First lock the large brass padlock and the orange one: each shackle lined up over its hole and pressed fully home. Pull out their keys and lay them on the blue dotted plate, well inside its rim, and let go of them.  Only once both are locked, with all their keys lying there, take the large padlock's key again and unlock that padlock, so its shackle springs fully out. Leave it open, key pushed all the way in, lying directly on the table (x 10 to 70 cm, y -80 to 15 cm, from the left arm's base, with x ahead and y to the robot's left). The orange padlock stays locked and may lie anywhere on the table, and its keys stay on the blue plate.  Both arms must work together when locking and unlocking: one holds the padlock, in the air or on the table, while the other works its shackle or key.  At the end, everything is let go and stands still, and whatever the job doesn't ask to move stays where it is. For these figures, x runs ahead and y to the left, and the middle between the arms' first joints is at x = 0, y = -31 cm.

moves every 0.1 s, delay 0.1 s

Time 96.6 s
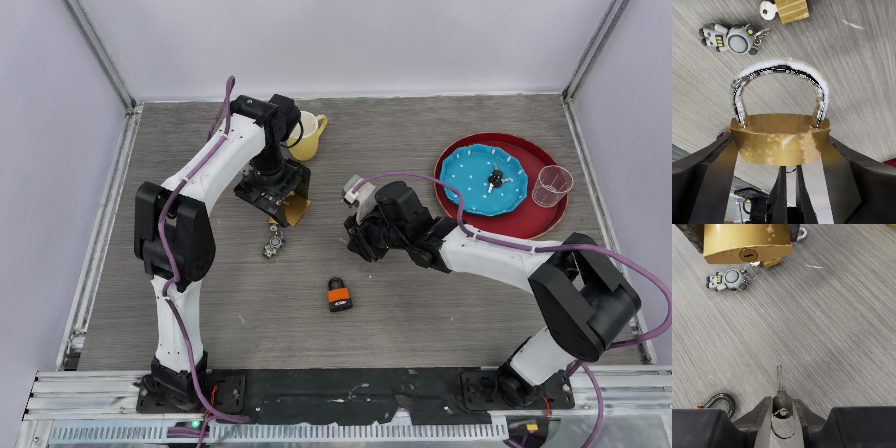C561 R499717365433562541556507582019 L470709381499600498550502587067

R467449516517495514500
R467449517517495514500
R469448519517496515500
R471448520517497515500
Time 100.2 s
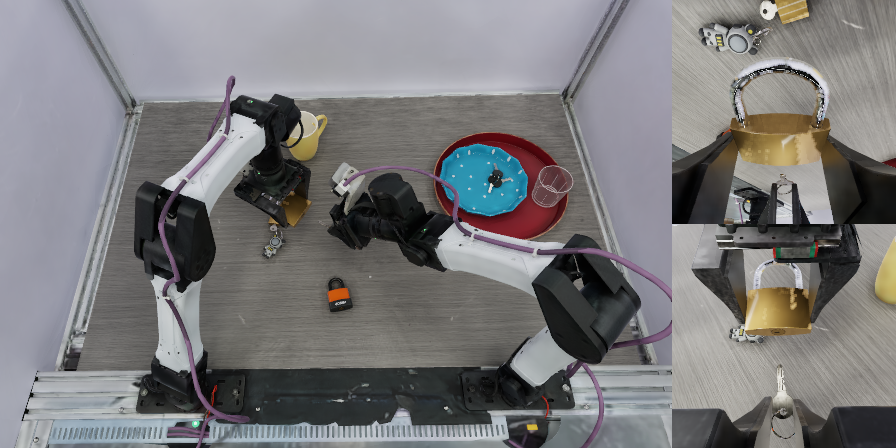C561 R490705369424548545551501586019 L471709380499600498550502587067

R499500501498505499500 L512500495
R498499502499505500500 L508500497
R498498503499504500500 L506500498
R498497503499503500500 L507500497
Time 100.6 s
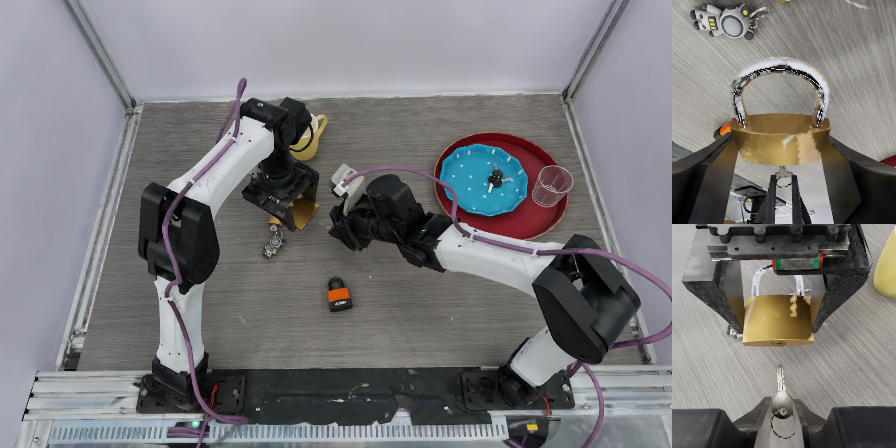C561 R490706369426549546553501585019 L474709378499600498551502586067

R498497503 L506500498
R498498502 L506500498
L505500498
R500503500 L504500498
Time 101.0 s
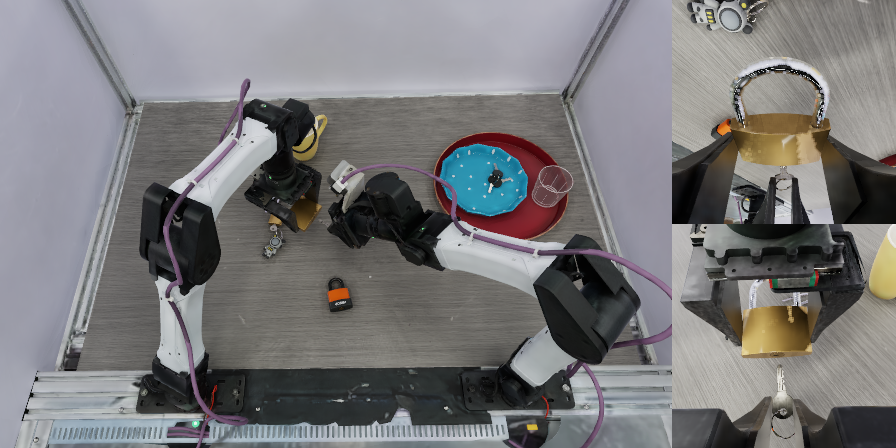C561 R490704369426549547555502584019 L476709378499600498550502587067

R500503500
hold
hold
hold
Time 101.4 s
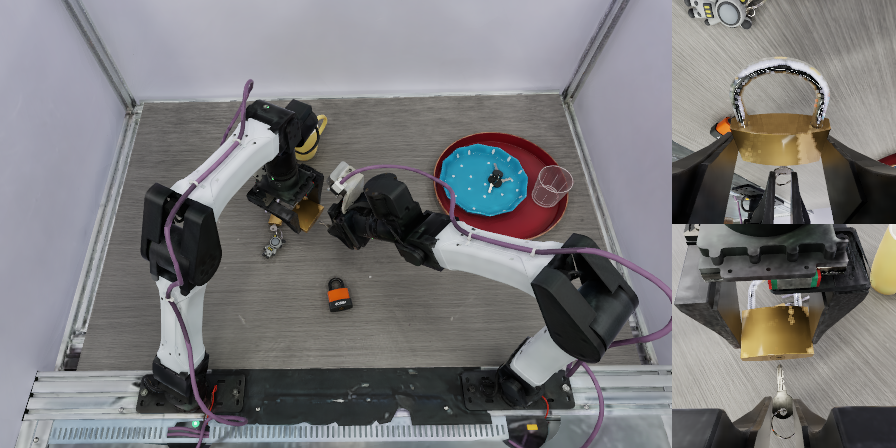C561 R490705369427550547555502583019 L476709378499600498550502587067

hold
L501501500
L502501500
L502502500
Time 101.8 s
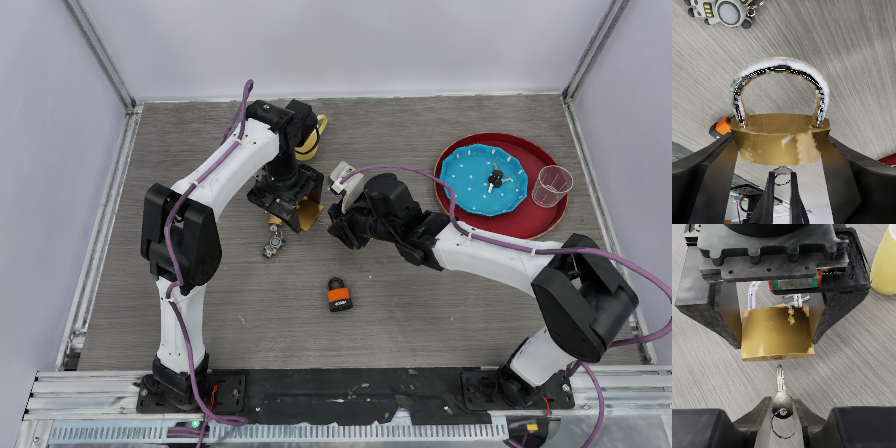C561 R490705369427550547555502583019 L476709378499600498549502587067

L503502500
L502502500
L502502500
L501502501
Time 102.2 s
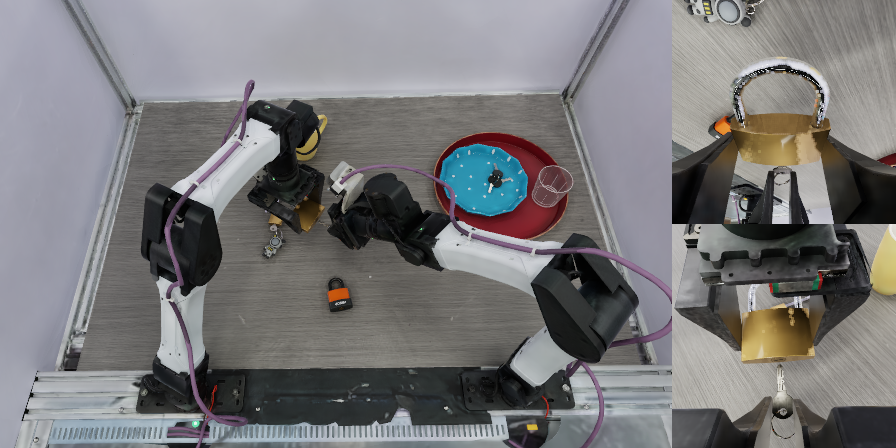C561 R490705369427550547555502583019 L477709378499600499549502587067

L501502501
L501502501
L501502501
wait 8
L500502500
L500502500
L500502500
L500502500
L500502499
hold
L500502500
hold
hold
hold
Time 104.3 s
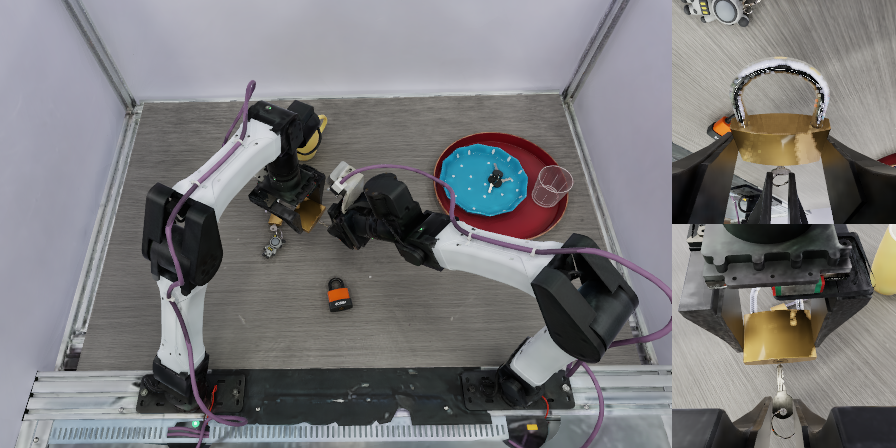C561 R490705369427550547555502583019 L477710378499600498549502587067

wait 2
L501499499
L503499498
L505499497
L506499496
L506499496
